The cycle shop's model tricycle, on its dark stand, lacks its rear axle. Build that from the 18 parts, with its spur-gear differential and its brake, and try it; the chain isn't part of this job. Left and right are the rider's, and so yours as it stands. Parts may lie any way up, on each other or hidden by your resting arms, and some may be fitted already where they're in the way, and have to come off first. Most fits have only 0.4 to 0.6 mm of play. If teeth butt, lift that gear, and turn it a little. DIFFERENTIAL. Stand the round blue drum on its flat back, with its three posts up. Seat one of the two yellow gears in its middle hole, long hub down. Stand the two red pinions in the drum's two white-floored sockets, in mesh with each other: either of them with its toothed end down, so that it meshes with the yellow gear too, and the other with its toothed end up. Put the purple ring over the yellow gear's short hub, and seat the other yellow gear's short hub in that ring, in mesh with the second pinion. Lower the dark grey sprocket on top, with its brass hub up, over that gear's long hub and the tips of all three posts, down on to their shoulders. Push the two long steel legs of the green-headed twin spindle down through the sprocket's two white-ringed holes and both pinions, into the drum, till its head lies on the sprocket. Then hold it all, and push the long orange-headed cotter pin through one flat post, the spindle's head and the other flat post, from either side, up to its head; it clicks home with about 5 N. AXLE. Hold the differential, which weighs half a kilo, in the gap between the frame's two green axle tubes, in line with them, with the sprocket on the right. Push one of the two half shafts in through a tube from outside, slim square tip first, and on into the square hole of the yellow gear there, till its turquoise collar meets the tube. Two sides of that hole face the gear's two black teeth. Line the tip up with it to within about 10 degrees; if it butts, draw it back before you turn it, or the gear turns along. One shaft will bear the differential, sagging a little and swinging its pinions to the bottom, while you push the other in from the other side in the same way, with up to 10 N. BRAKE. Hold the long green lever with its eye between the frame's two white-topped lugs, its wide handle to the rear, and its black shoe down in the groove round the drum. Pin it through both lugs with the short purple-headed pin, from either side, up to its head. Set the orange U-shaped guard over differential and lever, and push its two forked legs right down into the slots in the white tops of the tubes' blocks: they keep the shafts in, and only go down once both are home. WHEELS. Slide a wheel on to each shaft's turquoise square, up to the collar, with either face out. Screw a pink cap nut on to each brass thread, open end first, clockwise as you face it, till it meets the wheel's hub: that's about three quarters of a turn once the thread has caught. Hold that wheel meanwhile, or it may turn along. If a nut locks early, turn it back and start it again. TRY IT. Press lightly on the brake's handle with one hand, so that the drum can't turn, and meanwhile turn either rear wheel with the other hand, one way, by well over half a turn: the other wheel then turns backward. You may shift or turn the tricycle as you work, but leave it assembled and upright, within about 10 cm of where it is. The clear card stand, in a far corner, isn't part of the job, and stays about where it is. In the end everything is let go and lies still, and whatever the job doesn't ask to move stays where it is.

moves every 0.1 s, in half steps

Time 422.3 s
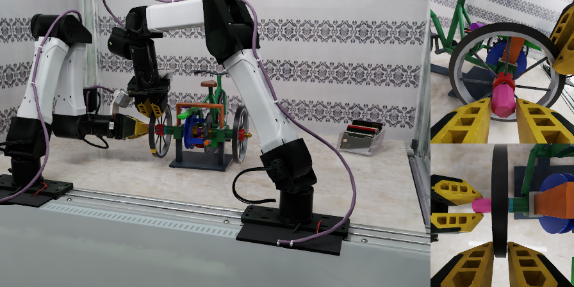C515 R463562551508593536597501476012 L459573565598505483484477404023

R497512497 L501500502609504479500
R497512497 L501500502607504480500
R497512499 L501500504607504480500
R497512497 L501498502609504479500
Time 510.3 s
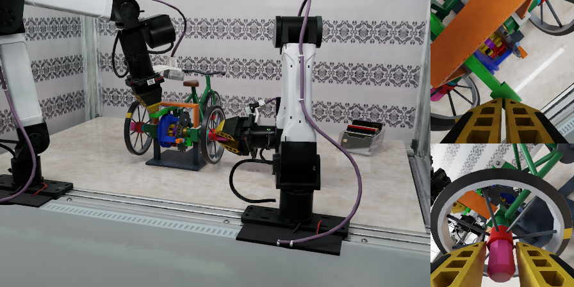C515 R503573548406505534523582553031 L463558546522597513545501411000

R501502502385508546500 L511512501
R501502502385508546500 L509512501
R501502502385508546500 L509512501
R501502504390508542500 L508512499
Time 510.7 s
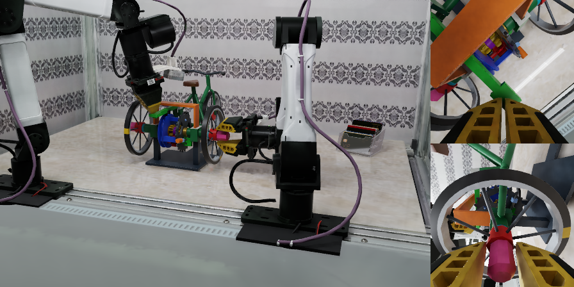C515 R502572548406504534506600502031 L463558546522597513545501411000

R501502504395508540500 L510512499
R501504504428506529500 L510512499
R501504502453506518500 L509512501
R501504504476504510500 L509512501
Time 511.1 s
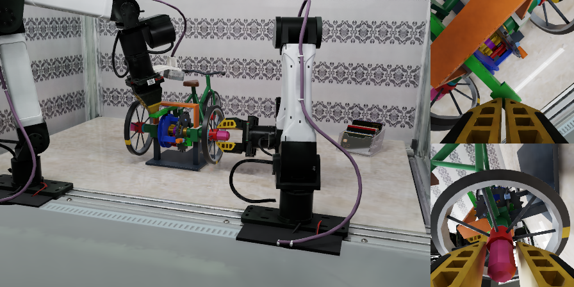C515 R502572548406504534493595469031 L463558546522597513545501411000

R501504504487504506500 L509512501
R501504504491504505500 L510512499
R501504504495504504500 L510512499
R503504503 L510512499
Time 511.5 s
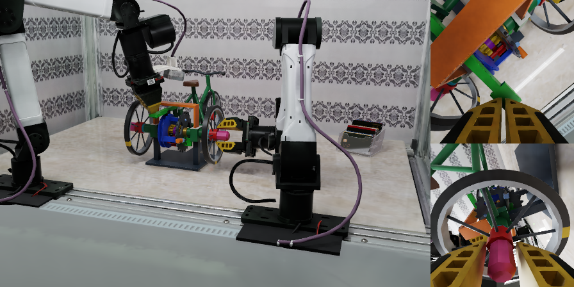C515 R502572548406504534491593465031 L463558546522597513545501411000

R503504503 L509512501
R501504504 L509512501
R501504502 L509512501
R501504502 L508512499
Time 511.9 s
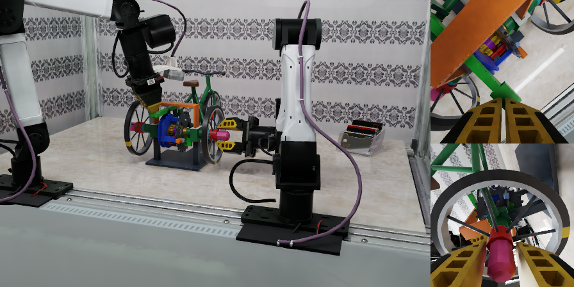C515 R502572548406503535490593465031 L463558546522597513545501411000

R501504504 L508512499
R501504502 L510512499
R501504502 L508512499
R501504502499502498519 L509512501499500503490
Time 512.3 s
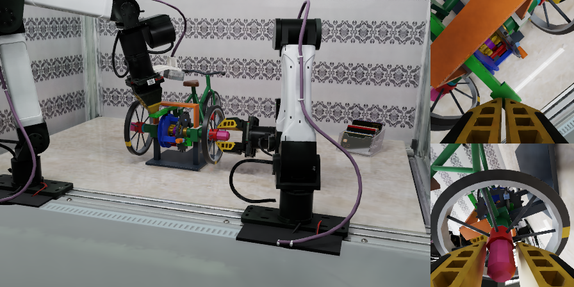C515 R503572548407503536490593465034 L463558546522597513545501411000

R501504502499502498519 L509512501
R499502498499498498512 L508512499
R497502492 L510510499
R497500491500492500500 L508510499
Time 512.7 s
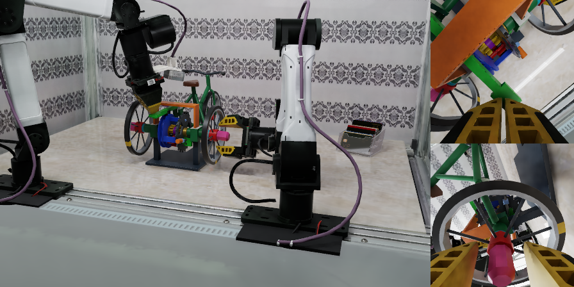C515 R503573550408504539489593464049 L463558546522597512545501411000

R497496491502492499500 L509510501
R497494492502494499500 L506512500
R497494492503494501500 L506512498
R495492493504494501500 L499502498
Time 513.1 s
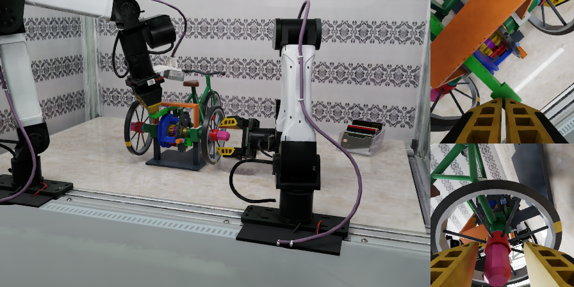C515 R503574549407505538490592463049 L463558546522597512545501411000

R495492493504494501500 L494494500
R507492491 L489482499
R518494490 L489470498
R526494489 L489460498
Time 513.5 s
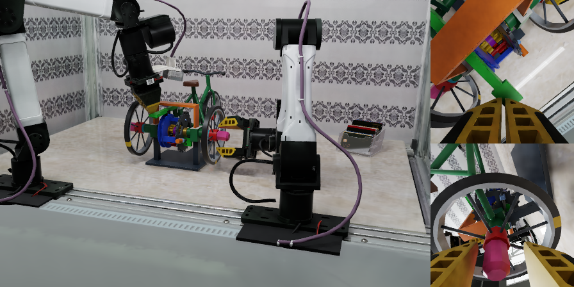C515 R504574548406504535490592463049 L462558546520597512545501411000

R531496487 L490448497
R531496485 L496442499
R530498481 L496440499
R528498482500498500500 L493444498
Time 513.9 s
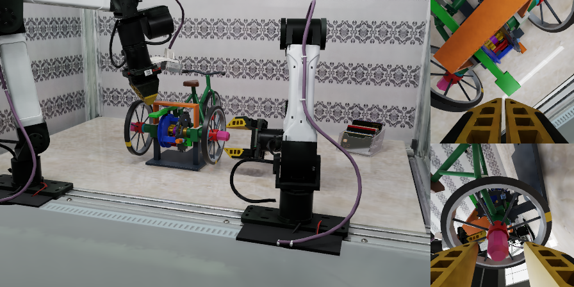C515 R508574547407504536490593464049 L461552546520597512546501411000

R524498483 L492450496
R520500485 L492454496
R513500487 L497462497
R511500490 L500462500502502495500
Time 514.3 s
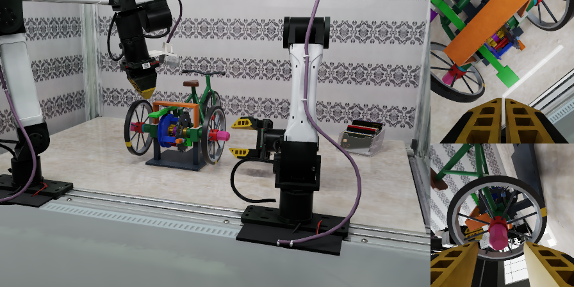C515 R511573545406504535490593464049 L460549545518598511546501411000

R514498491 L502462499504502492500
R516496492500502500500 L503458501504502492500
R519496493 L503458501504502492500
R514496493 L503462501504502492500
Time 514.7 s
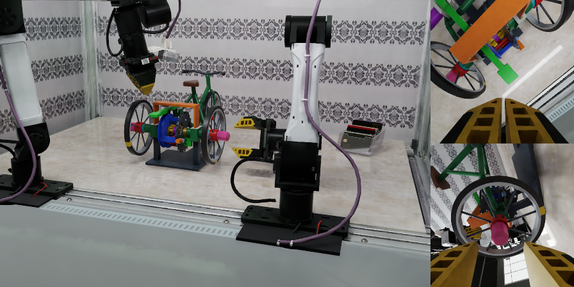C515 R513573545407504535490593465049 L460546545519597512546501411000

R508498493 L504470501504504492500
R504498494 L504476501502504495500
R502500495 L504476501504504494500
R503500497 L505476502504502492500
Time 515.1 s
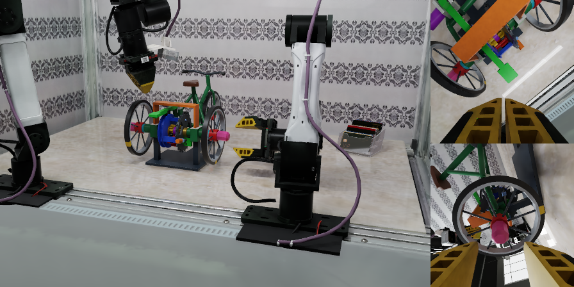C515 R514573545407504535491593465049 L459545545519597512546501411000

R503498497 L505476502504502492500
R503498497 L505480502502502495500
R503498497 L503484501
L502492499
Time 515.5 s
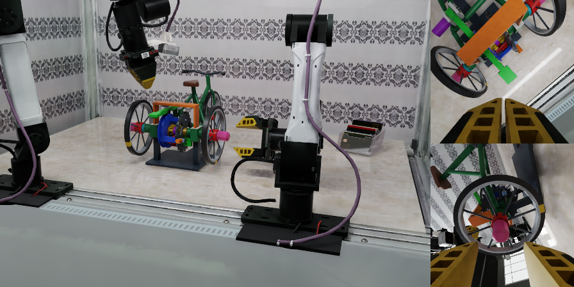C515 R514573544407504536490593465049 L460543546521597513545502411000

hold
hold
hold
hold
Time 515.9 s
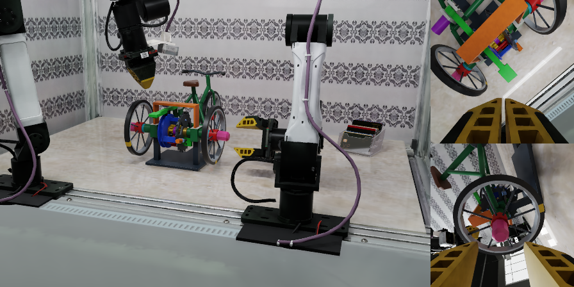C515 R514573544407504536490593464049 L460543546521597512545502411000

hold
R506506494497500499500 L484504516507492491540
R511510488496500499500 L469508534515482482540
R516510484 L435522552523468475540
R516512484 L418530569529458469521
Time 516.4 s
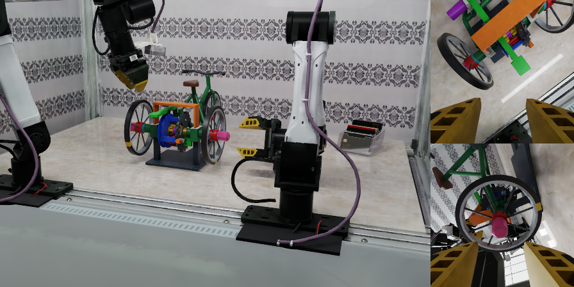C515 R516573543407504537490593464049 L451545549525595518554502416051

R514510485495498498500 L404536582534450465514
R511504488498498494500 L401536593540444463500
R514500491501498485500 L400534596541444465500
R516504492501498478500 L402532597541448467500
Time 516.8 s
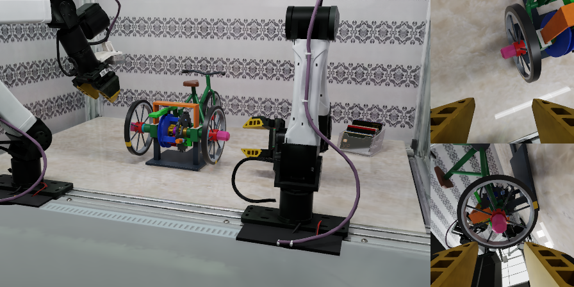C515 R519572543408507537494594467049 L429553559529587541580502440059

R526508478499500460500 L418528586538456474500
R538508464499502441500 L438524570533468478500
R553494452505504418511 L477508550524486485500
R563482444511502399511 L502496535519500489500
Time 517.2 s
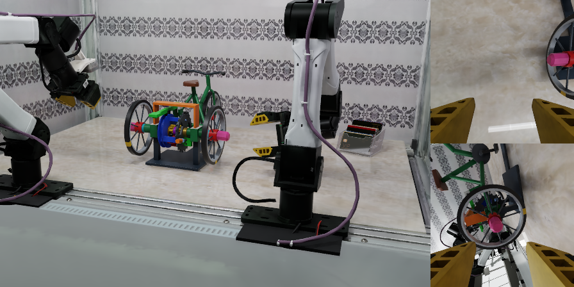C515 R526571541414528543518595473057 L416558567524579556591501459059

R568480438513502392505 L516490528516506492500
R569488442509502391500 L516494522513506494500
R573494449505506392500 L515498518509504495500
R580492455505510392500 L512500515507504495500
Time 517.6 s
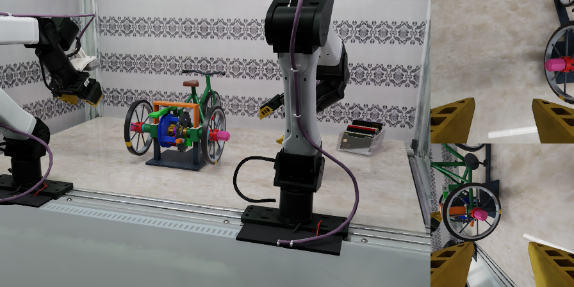C515 R535565533441562552564575484059 L417557568527577558590501457059

R586484462509512391500 L509500514507502495500
R589478465511512390500 L508496512507502495500
R584476467512512394500 L505496509
R579476466512512401500 L502496506
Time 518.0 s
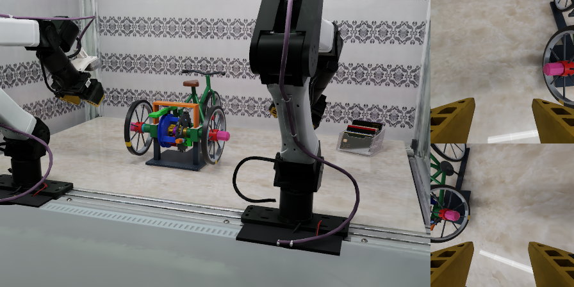C515 R545559527481576563593535487059 L419557569529575559590501456059

R567486468507512417500
R557492474506512430500
R542498487501510455500 L497504499
R533500497498510471500 L497504499
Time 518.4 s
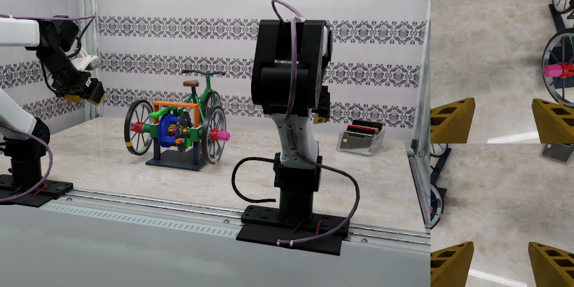C515 R550557522504574567599507486059 L419557570529575560590500456059

R525500506499508484500
R518498509498506488500
R513498508499504492500
R511498509500504494500
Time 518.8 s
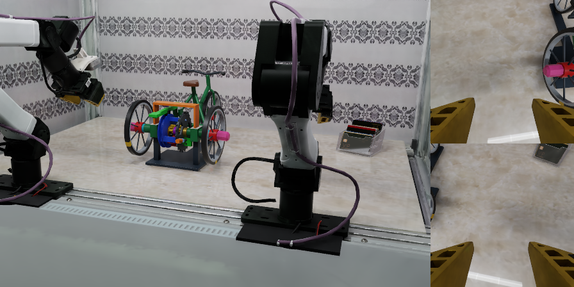C515 R552557522509575566599503484059 L419557570529575560590500456059

R510496509502504493500
R506494511
R503492509
R505494507
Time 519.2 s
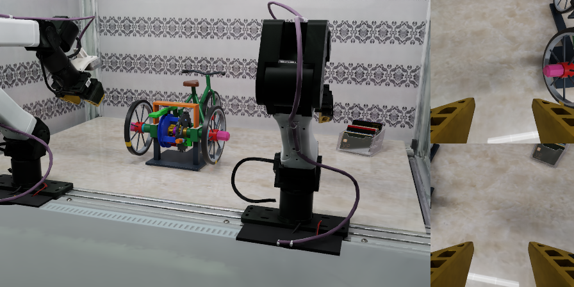C515 R553557522511575566599499484059 L419557570529575560590500456059

R504496505
R501496504
hold
hold
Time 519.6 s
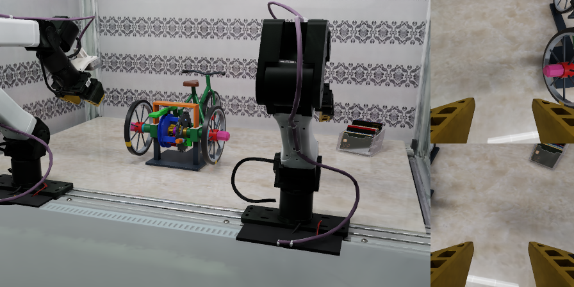C515 R553557523512574566599499483059 L419557570529575560590500456059

hold
hold
hold
hold
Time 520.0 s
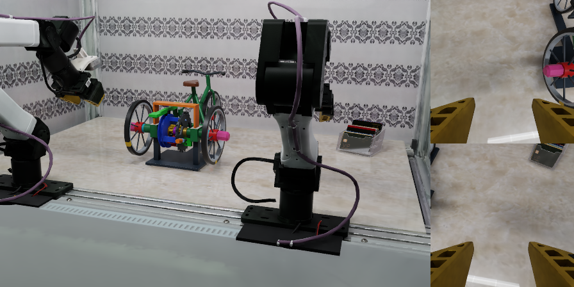C515 R553557523512574566599500483059 L419557570529575560590500456059

hold
hold
hold
hold
